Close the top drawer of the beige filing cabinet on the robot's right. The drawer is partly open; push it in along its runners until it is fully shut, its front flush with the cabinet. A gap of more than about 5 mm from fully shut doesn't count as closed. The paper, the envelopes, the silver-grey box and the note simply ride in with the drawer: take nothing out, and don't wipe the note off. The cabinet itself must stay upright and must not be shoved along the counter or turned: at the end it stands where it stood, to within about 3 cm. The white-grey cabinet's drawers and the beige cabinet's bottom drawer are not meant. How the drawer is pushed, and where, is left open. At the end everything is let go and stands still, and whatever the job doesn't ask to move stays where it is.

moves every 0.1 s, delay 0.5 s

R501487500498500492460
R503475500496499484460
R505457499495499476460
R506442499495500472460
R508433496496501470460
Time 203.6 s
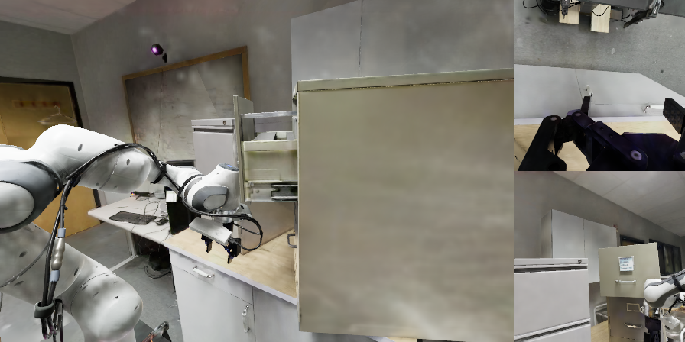C514 R462626433481597513414477546087e393526342

R509431492495501470460
R510431490494501471460
R511433490494501472466
R512434490493502472476
R513434491493502472486
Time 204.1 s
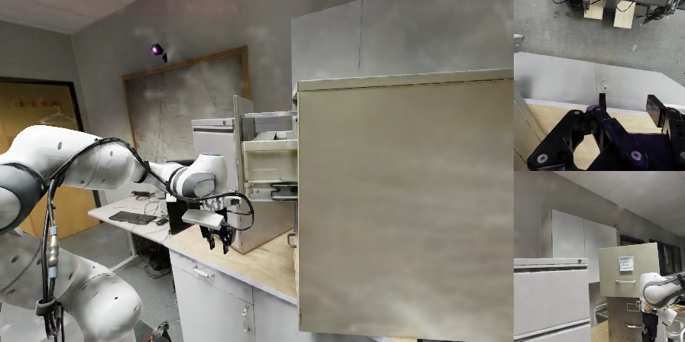C514 R463614435505600507410502544043e386528338

R515434491493502472500
R515433492493502472500
R516433491493502472500
R516434491493502472500
R517434491493502472500
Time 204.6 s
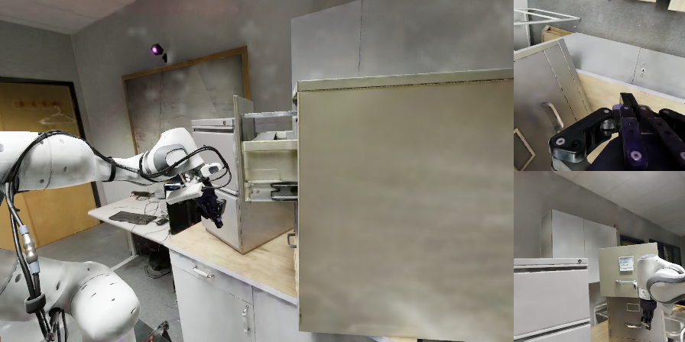C514 R466591434540591501416536541000e374534333

R517434492493502471500
R515442494493502471500
R513451497494501471500
R509468498496501479500
R506483498498501487500
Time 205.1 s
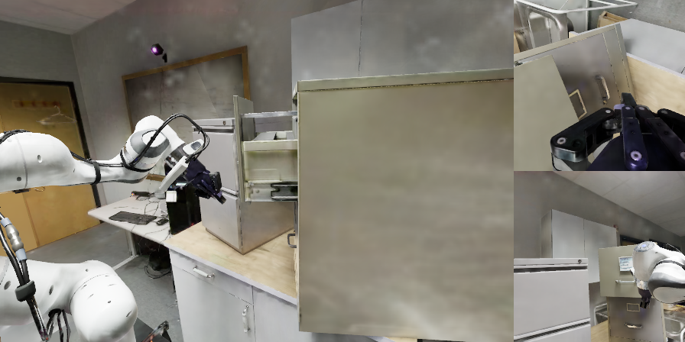C514 R472568433570572495434566537000e366538334

R504492497499501494500
R503495497500500496500
R503495498500500497500
R502495498500500497500
R502497498
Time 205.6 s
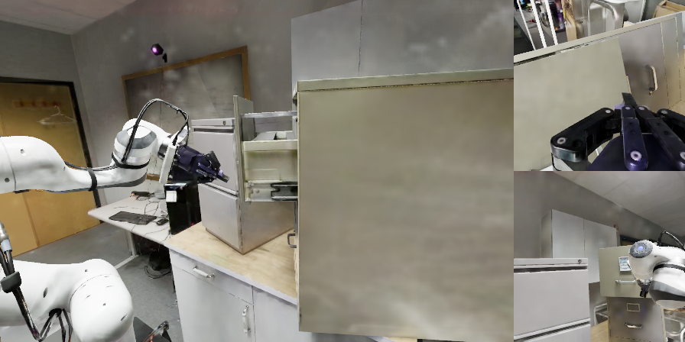C514 R476552432587548490457584531000e360541336

R501498499
hold
hold
hold
hold
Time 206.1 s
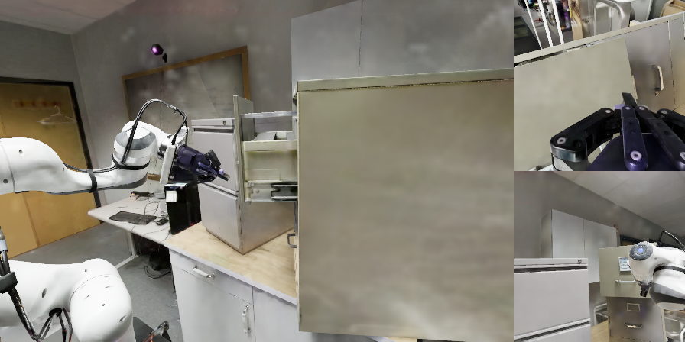C514 R477551431588546490459586531000e359541336

hold
R509500499
R517500498
R524501497
R527502498
R525503499
R522503501
R520502501
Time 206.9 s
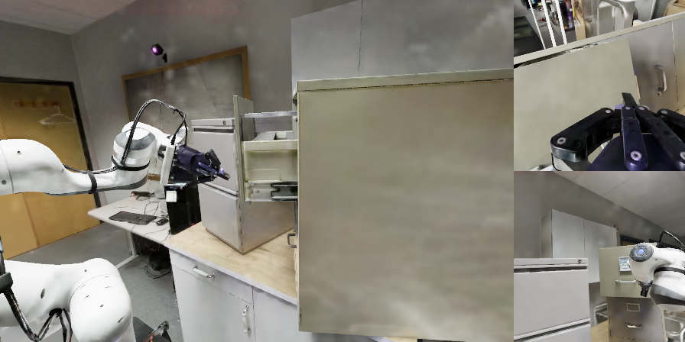C514 R478551431589544489460586531000e358542337

R518501501
R518500501
R518500502
R519500502
R522500501
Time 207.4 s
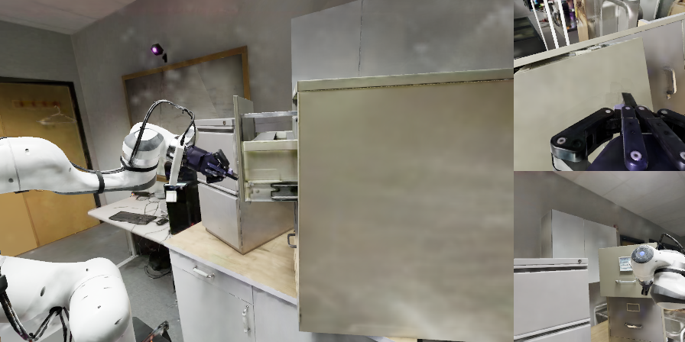C514 R485551429589544489461587531000e358540340

R530500500
R537500500
R549500498
R558500497
R566500496
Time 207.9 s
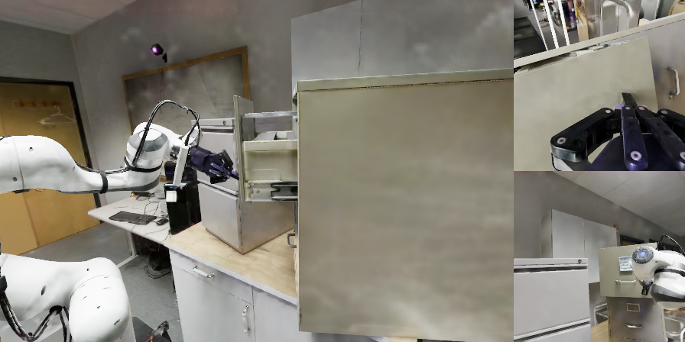C514 R487551429589544489461586531000e359539341

R570500496
R565500496
R566500496
R566500496
R558500497
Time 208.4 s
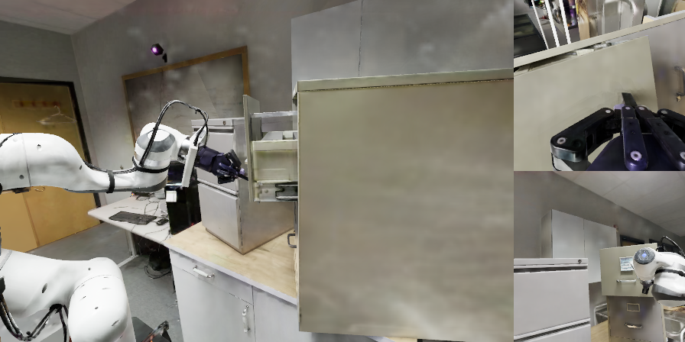C514 R497551428590543491461587531000e362536344

R557500497
R555500497
R546500498
R542500498
R540500498
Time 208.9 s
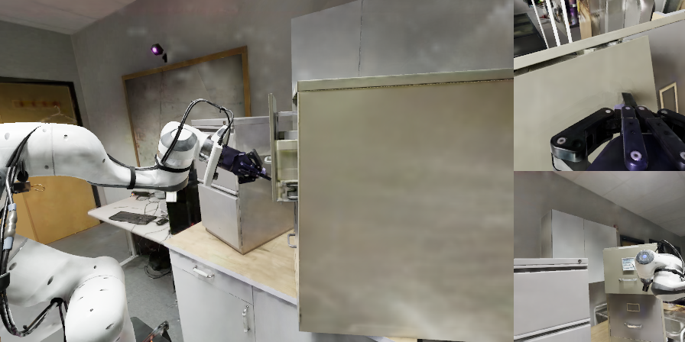C514 R514551426589544491461586531000e369530350

R536500499
R534500499
R533500499
R532500499
R532500499
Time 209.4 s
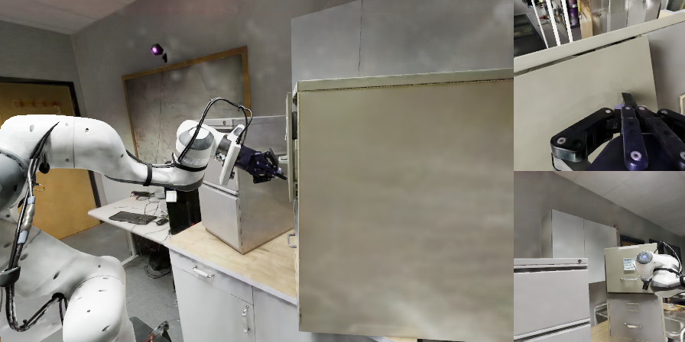C514 R524551425589544490460586532000e376527355

R531500499
R529500499
R529500499
R530500499
R531500499
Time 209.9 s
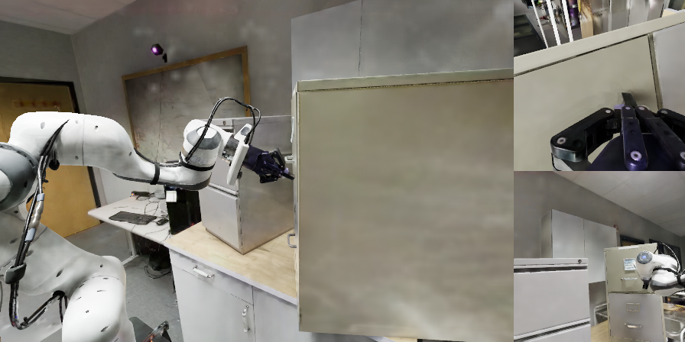C514 R529551424589545490460586532000e379525357

R531500499
R531500499
R531500499
R531500499
R531500499
R531500499
R531500499
R531500499
R516500501
R501500502
R493500503
R479496505499500501540
R465493506499500501540
R462493504499501502540
R457488501500501502540
R456483500499501503540
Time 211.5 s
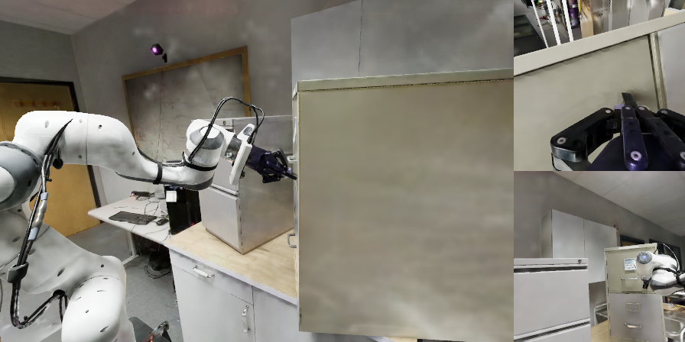C514 R530551424589545490460586532000e380525357

R461479498499501503540
R467477498499501503540
R478485498499501504537
R488492499498501504527
R495499500498500504518
